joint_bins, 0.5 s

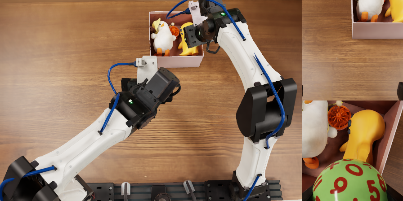R joints 12 122 108 -50 -3 -4, 504 -131 140, 39 15 -91, 30 -95 -2, 56. L joints -45 87 65 -34 -27 -36, 322 30 188, 67 -5 -74, -3 -100 4, 95. Camera 39 30 893, 30 -1 -95, -3 -100 0

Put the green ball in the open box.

139 132 98 165 130 132 41 125 111 113 123 127 125 255
